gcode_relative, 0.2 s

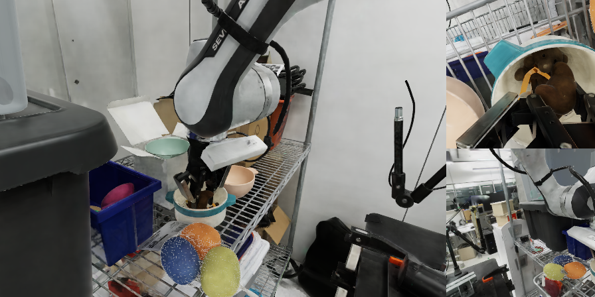R 671 -58 43, 7 -3 -100, 25 97 -1, 36. Camera 363 328 371, 52 -78 -37, -82 -57 4

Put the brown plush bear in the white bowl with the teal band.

G91 G1 X-0.1 Y-0.1 Z-0.3 A0.0 B0.0 C0.0 S0.0
